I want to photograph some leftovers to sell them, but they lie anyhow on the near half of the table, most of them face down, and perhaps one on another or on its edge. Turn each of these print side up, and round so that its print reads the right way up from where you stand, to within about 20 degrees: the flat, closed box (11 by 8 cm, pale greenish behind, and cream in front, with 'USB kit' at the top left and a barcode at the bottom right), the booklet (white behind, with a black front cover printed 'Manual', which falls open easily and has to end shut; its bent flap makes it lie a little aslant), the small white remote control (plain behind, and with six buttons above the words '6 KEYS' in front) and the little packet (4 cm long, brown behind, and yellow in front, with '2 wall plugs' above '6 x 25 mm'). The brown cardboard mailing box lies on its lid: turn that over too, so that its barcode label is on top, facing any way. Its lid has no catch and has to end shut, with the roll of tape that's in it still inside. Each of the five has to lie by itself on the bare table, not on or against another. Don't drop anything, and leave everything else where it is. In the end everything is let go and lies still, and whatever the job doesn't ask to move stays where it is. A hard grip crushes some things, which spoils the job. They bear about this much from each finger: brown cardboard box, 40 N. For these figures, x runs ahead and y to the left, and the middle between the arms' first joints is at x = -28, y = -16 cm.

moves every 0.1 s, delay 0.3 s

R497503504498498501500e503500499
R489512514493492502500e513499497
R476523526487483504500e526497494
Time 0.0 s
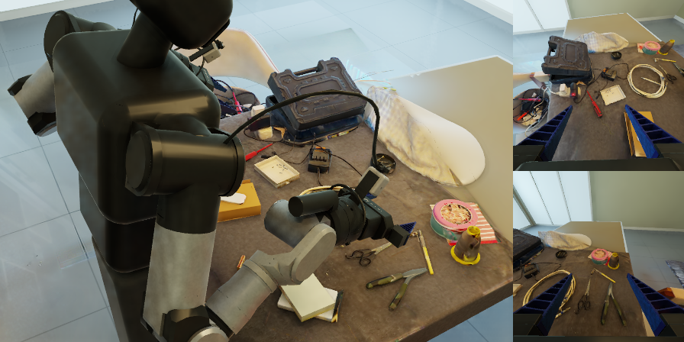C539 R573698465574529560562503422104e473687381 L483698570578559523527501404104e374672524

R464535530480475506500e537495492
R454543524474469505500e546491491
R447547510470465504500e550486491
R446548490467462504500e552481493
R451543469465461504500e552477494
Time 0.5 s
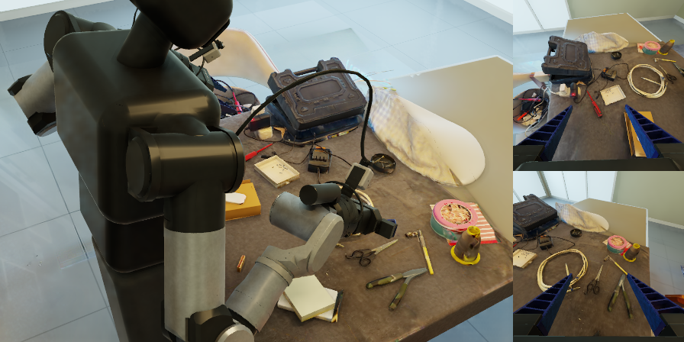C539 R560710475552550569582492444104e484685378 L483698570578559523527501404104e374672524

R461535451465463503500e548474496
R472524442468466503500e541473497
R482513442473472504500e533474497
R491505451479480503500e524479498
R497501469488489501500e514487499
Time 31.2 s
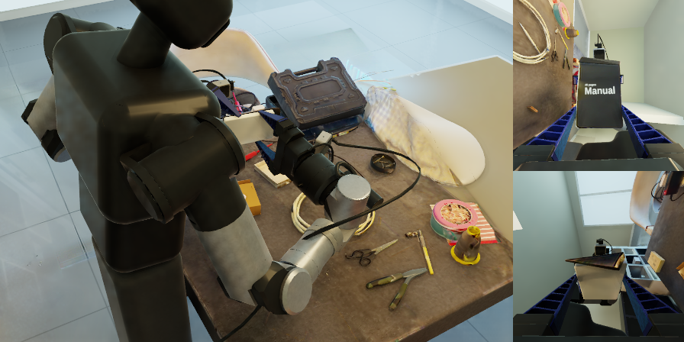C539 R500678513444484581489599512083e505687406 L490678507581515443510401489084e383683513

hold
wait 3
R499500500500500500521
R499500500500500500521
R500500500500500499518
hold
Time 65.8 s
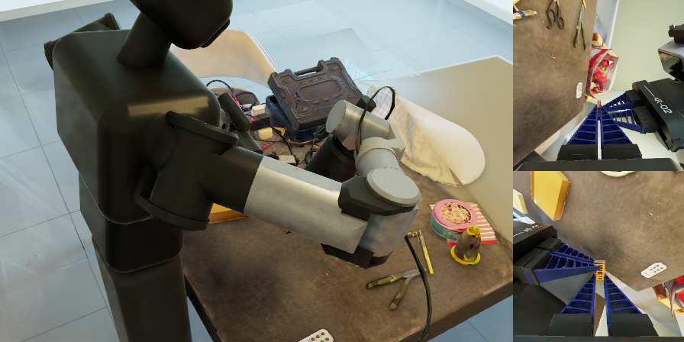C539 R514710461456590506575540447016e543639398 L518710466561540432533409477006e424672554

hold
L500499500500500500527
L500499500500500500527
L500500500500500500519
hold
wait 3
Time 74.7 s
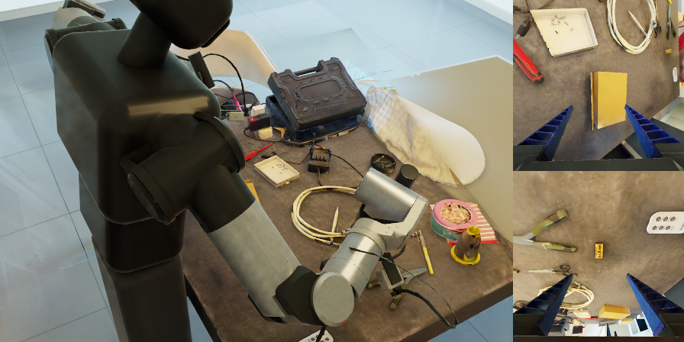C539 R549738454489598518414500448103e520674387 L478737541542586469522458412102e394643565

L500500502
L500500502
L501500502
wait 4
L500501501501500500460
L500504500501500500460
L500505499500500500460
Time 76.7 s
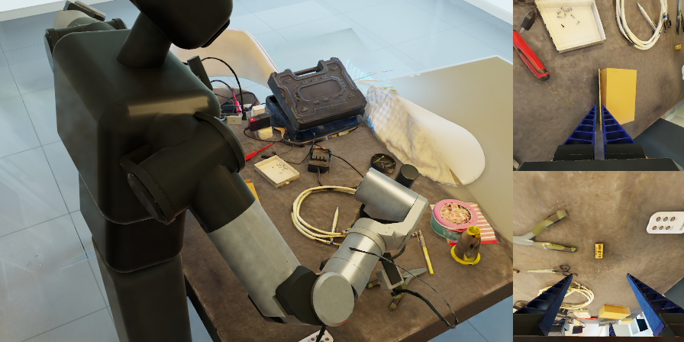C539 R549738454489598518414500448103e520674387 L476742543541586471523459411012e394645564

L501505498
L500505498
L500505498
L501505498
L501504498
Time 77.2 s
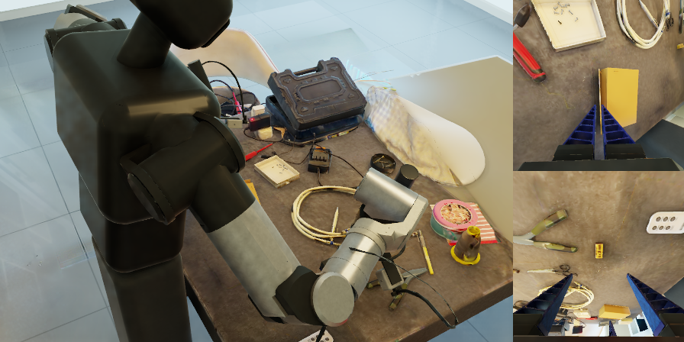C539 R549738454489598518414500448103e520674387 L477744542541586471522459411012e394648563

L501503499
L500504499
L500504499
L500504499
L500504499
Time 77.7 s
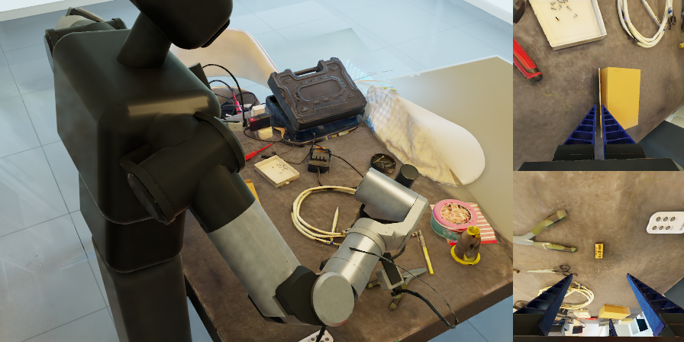C539 R549738454489598518414500448103e520674387 L477746541541586471522459411012e395649563

L501504499
L501504499
L500504499
L500504499
L500503500
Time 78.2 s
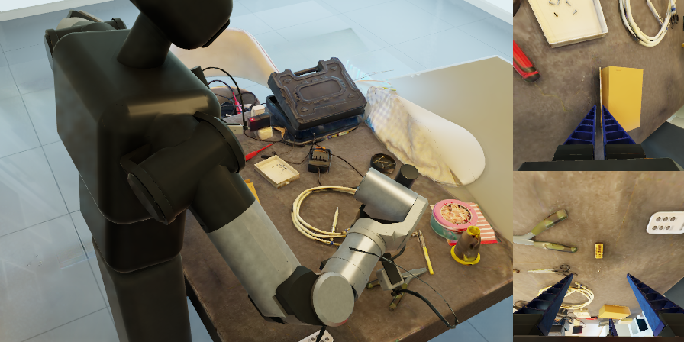C539 R549738454489598518414500448103e520674387 L477748541541586471523459412012e395651562

hold
hold
hold
hold
L500499499500500500494
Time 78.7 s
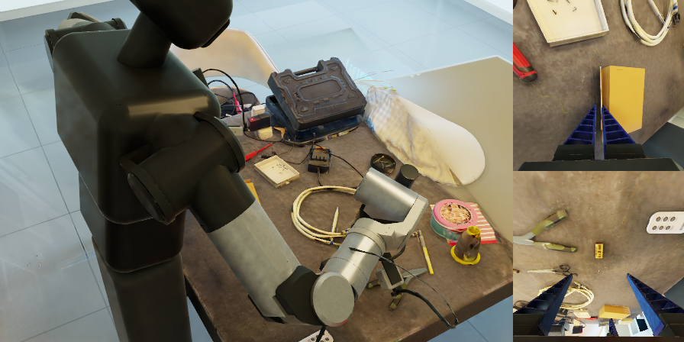C539 R549738454489598518414500448103e520674387 L477749540541586471523459412012e395652562

L501498497500500500494
L501498498500500500491
Re503496497 L500499499
Re503496497
hold
hold
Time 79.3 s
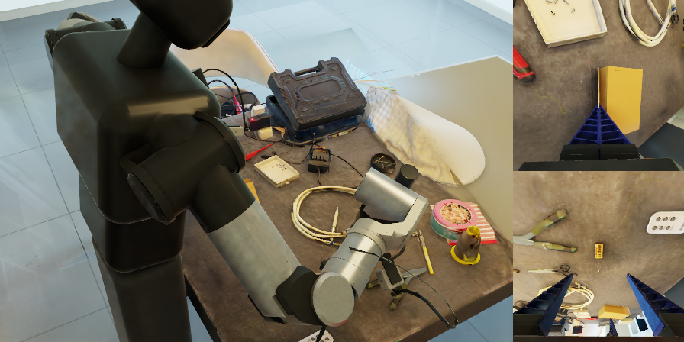C539 R549738454489598518414500448103e520673387 L478748540541586471523459412002e395652562

R501495501500500500467 L499492500
R500490501500500500467 L499484500
R499486502503506504480 L502482497501507496499
R498485504507511508500e503491488 L503484494502514492499
R495485504507513510500e502491486 L508483492503515490499
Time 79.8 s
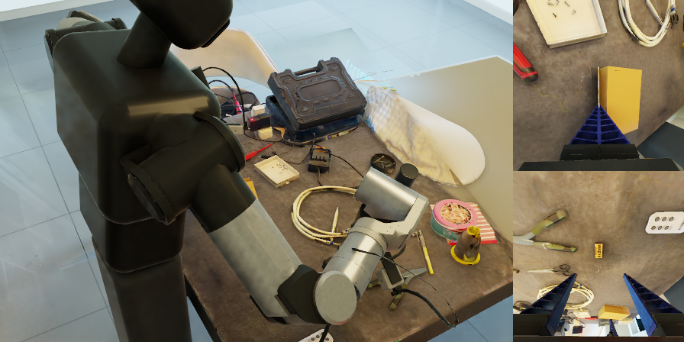C539 R549737454489598518414500448082e521672386 L477746540541586471523460411001e395650563

R492484504506512510500 L511482491504515490499
R488481509506512511500 L515479487504515489499
R486480511506512512500 L518476485503515489499
R483478514506511512500e499497492 L522474482504515489499
R481477515505511512500e499496491 L523473481505514488499
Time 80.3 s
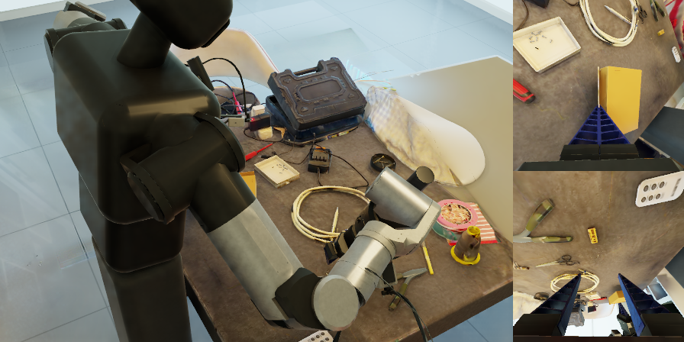C539 R546728457479593531407491465071e521670382 L481738537546582465494463407002e394646564

R480477515504511512500 L524472477504515488499
R478476517505511513500 L526472477504515488499
R477476519505510513500 L528471476505514487499
R477476519505510514500 L528471476505514487499
R477476519505509514500e497501497 L528471475505514487499
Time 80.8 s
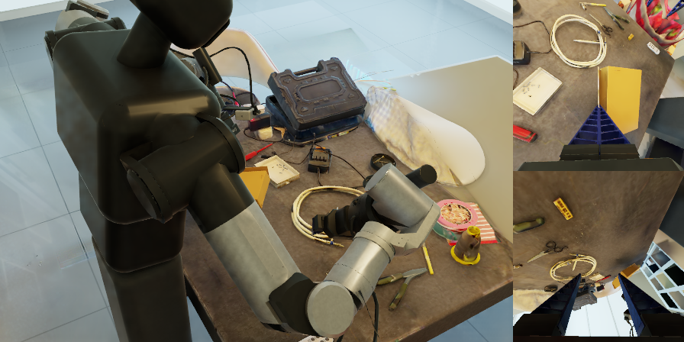C539 R537716465467582546406471484071e519671380 L491725527551575458463475411002e397645565

R478477518504509514500e497501497 L527473476506513487499
R479480516503508514500 L525475476506513487499
R479480516503508515500 L523476477505513486499
R483483513503508516500 L519480482506512486499
R486486511503507516500 L516484485506512486499
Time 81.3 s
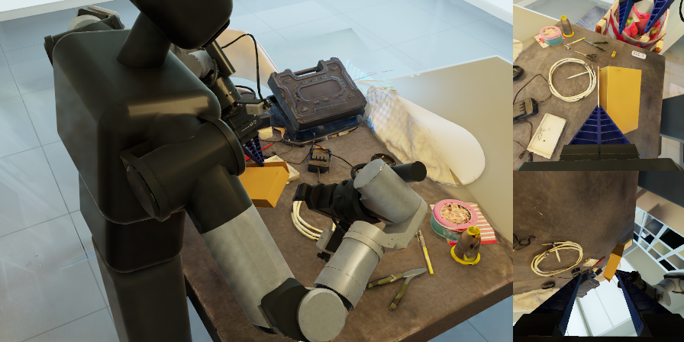C539 R525703475457568559414449497071e516673380 L505711516556567452438496421002e404649566

R493494506502504509500 L508491491503507492499
R498499502 L503497497
hold
hold
hold
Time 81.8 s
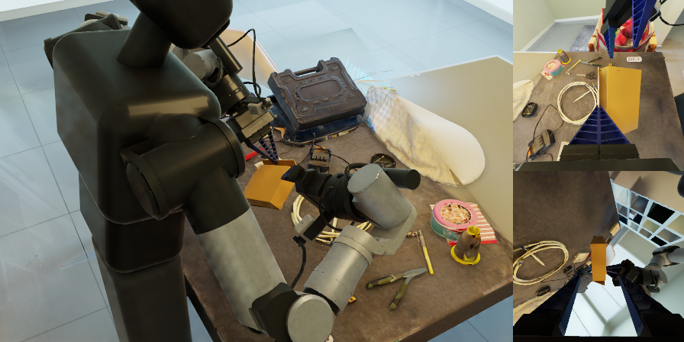C539 R519697481451555567427432503071e512677382 L512704509560560447426515434002e409652566

hold
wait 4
R495507507
R490513513
R489512513
R491509511
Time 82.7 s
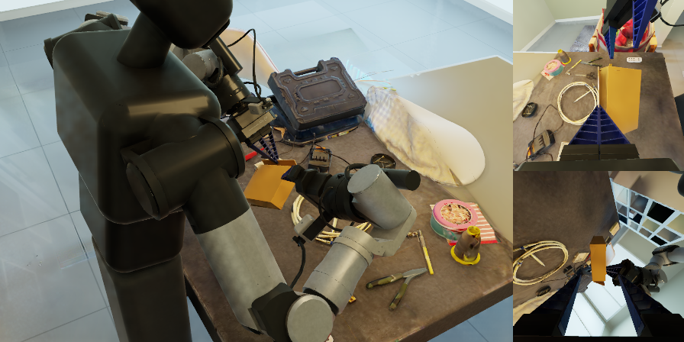C539 R519697481451555567427431503071e512677382 L512704509560560447426515434002e409652566

R493508510
R493507508
R495505507
R496504506
R496503506
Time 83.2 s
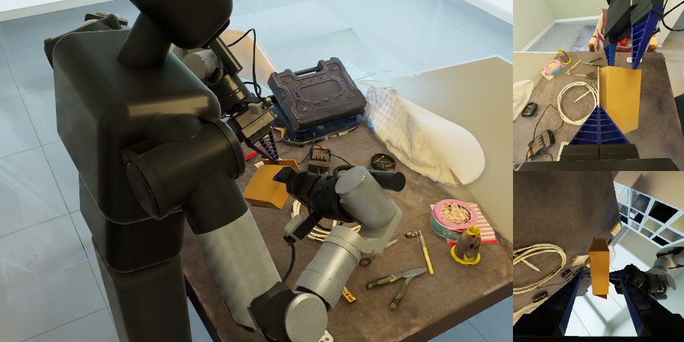C539 R515703487451555567428431503071e510680385 L512704509560560447426515434002e409652566

R496503506
R496503506
R497503505
R499501503500500500460
R500500502500500500460
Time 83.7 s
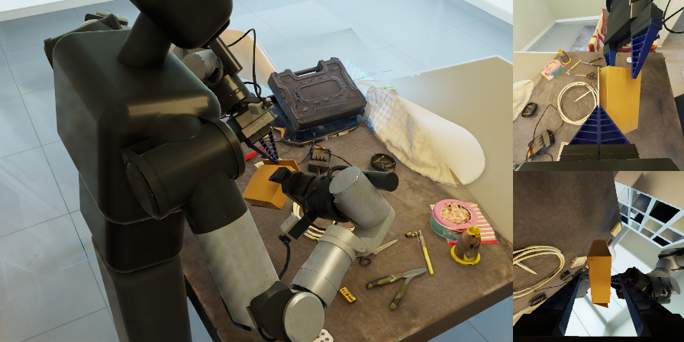C539 R512705489450555567428431503071e509681386 L512704509560560447426515434002e409652566

R500499502500500499469
R500499501500500499488
R500499501500500499493
R500499501501500500493
R500499501501500500493
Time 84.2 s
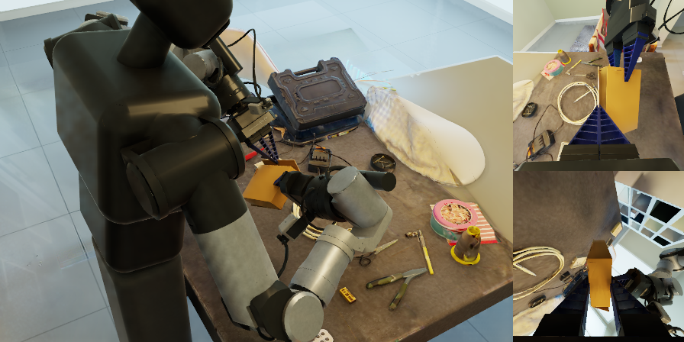C539 R512706490451555567428431504033e508681387 L512704509560560447426515434002e409652566

hold
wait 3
L501500501500500500514
L502500502500500500508
L499495504
L495491506
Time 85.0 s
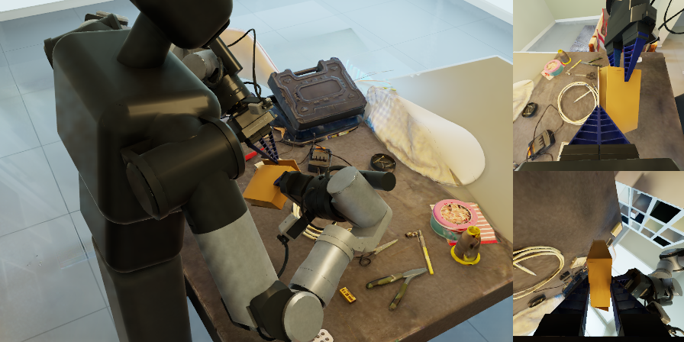C539 R512706490451555567427431503033e508681387 L512703509560560447426515434003e409652566

L492489507
L491489507
L486476510501500500540
L482464512501500500540
L480459516501500500540
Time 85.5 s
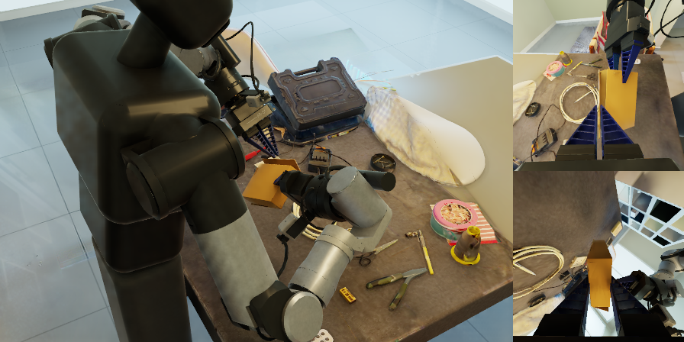C539 R512706490451555568428431503033e508681387 L511699510560559446426515434008e406647567

L478458519501500500540
L487477514501500500540
L496496506501500500532
L499502502501500501516
L499502502501500501505
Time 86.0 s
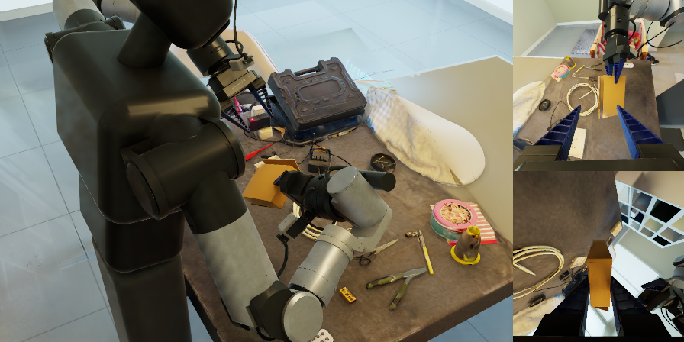C539 R512706490451555568428431503033e508681387 L502680517560559446426515434079e397628569

L499502502
L499502502
L500502502
hold
hold
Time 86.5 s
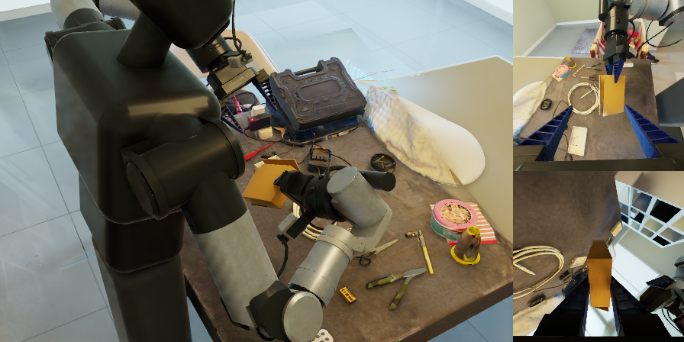C539 R512706490451555568428431503033e508681387 L502679517560559446426515434102e396626568

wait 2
R500500500510488486490
R500500500521477472490
R501500501523475469490
R500501501523474469490
R500500501523474470490
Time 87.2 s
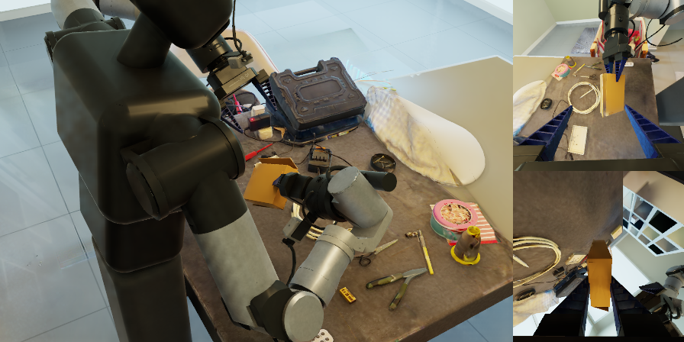C539 R512706490451555567418444486033e509681387 L501680518560560447426515434102e396626568

R501500501523474470490
R500500501523474469490
R500500502524474469490
R499500502524474469490
R499499502523474470490
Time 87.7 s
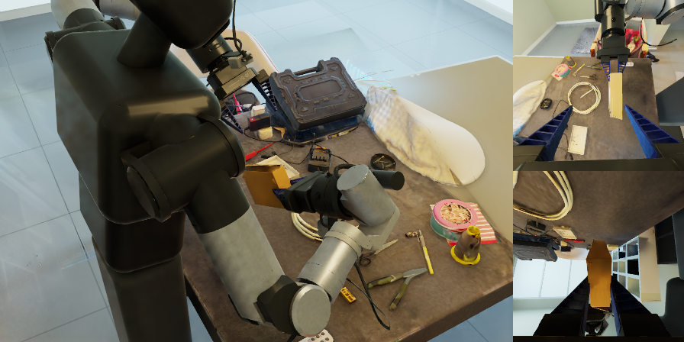C539 R512706490451555567426514434033e512680390 L502680518560560447426515434102e396626568

R499500501523474469490
R500500502524474469490
R500500501523474469490
R500500501523474469490
R499510500512485482490
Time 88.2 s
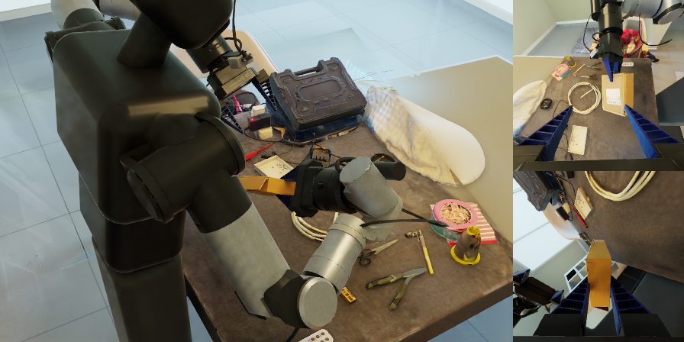C539 R512706490451555567490573433033e514680392 L502680518560560447426515434102e396626568

R498519500500496494490
R497524499497500498504
R496524500498500499490
R496525499498500499493
R496524499497499499494
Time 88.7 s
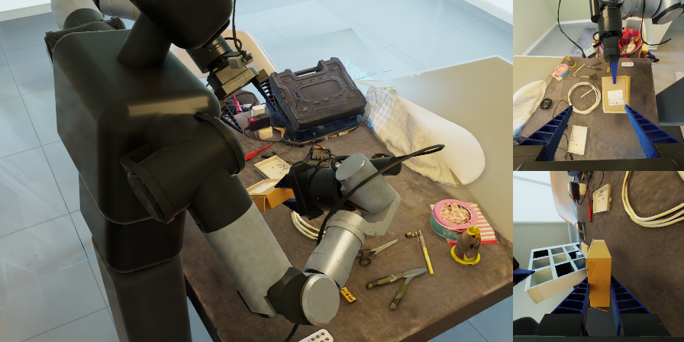C539 R512710490451558566535582454033e515679393 L502680518560560447426515434102e396626568

R496524499497499499493
R497524500498500498490
R496524500498500498490
R496525499497499499490
R498517499498500500514
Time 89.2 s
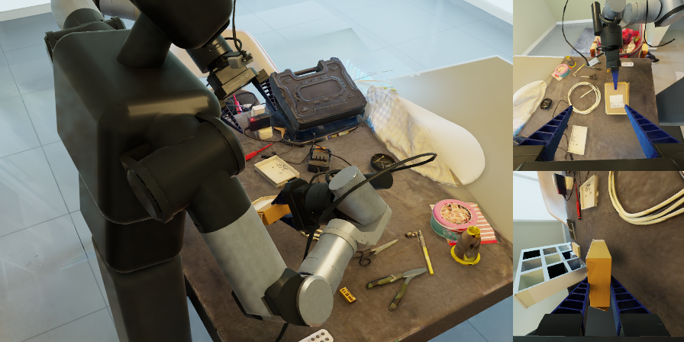C539 R510723489453562563538579451033e512681393 L502680518560560447426515434102e396626568

R501509498499500500511
R503506497500500500519
R504507496500500500512
R505508495500501500518
R505509495499501500512
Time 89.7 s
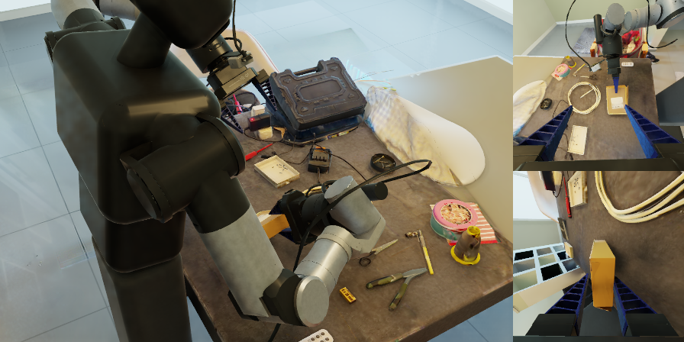C539 R510731488453564561540577449046e511682394 L502680518560560447426515434102e396626568

R504511494499500501515
R504512495500500500510
R505515495500501500505
R505517494
R504519494
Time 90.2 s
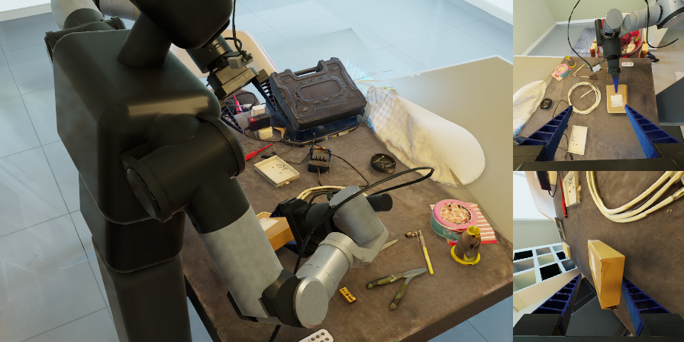C539 R512735486453564561539577449072e510682393 L502680518560560447426515434102e396626568

R504519496
R505512494
R507504492
R509500490
R510500488
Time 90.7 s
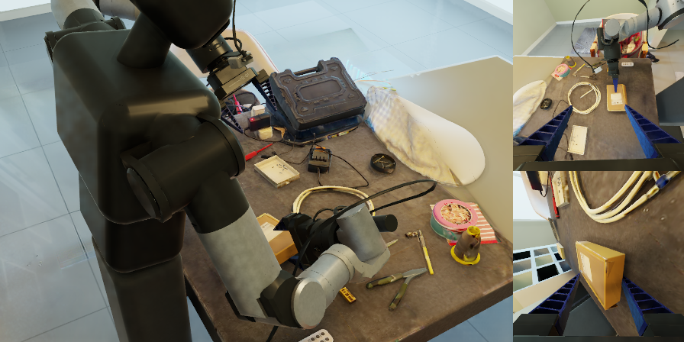C539 R514744482454564561539577449075e510683393 L502680518560560447426515434102e396626568

R511495487
R511490486
R511479487
R510470488
R509461490500499499529
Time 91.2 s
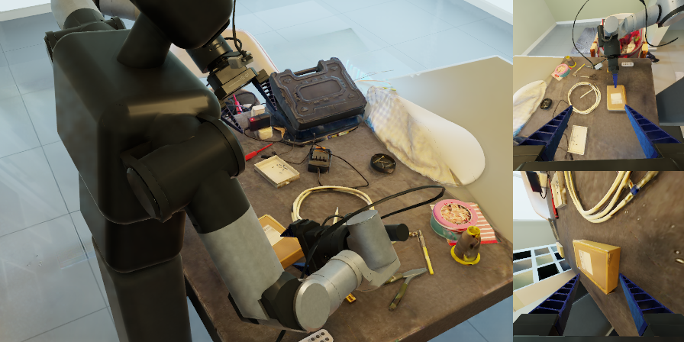C539 R519742477453564561539577449075e512681391 L502680518560560447426515434102e396626568

R508455491500499499529
R505472495500500499517e503495495
R503492500
hold
hold
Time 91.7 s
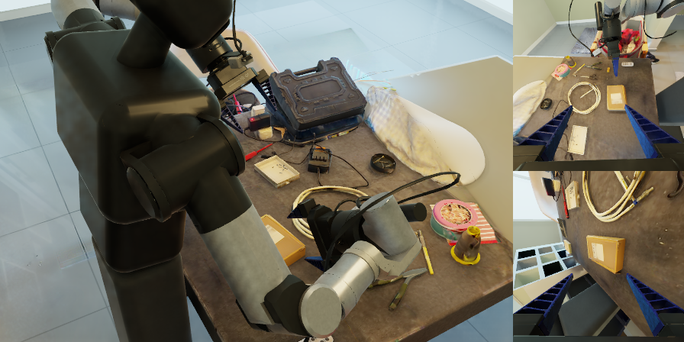C539 R523725471453564561539577449102e515676384 L502680518560560447426515434102e396626568

hold
hold
hold
hold
hold
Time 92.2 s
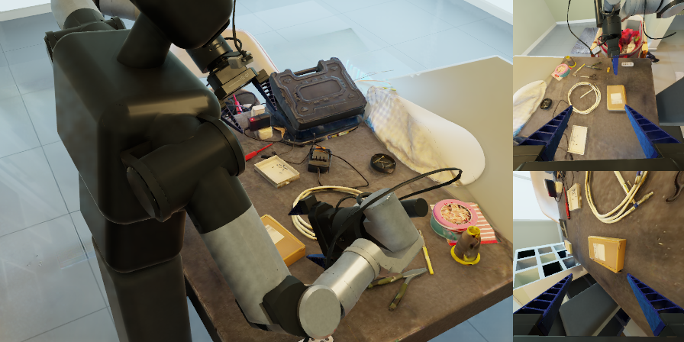C539 R523724471454565561539576449103e515676384 L502680518560560447426515434102e396626568

hold
hold
hold
hold
hold
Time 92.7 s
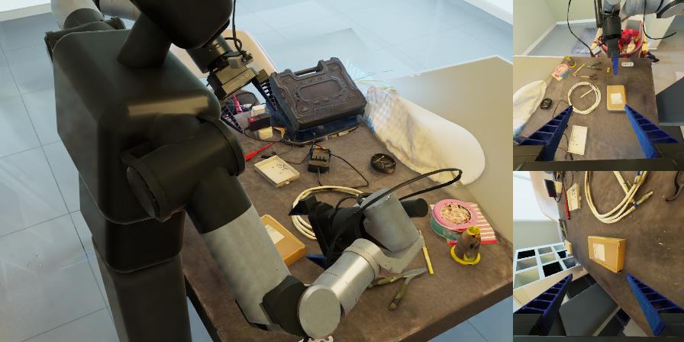C539 R523724471454565561539576449103e515676385 L502680518560560447426515434102e396626568

hold
hold
hold
hold
hold
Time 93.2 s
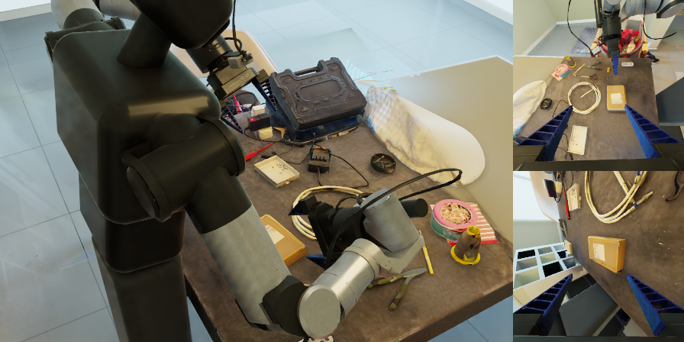C539 R523724471454565561539576449103e515676385 L502680518560560447426515434102e396626568

done
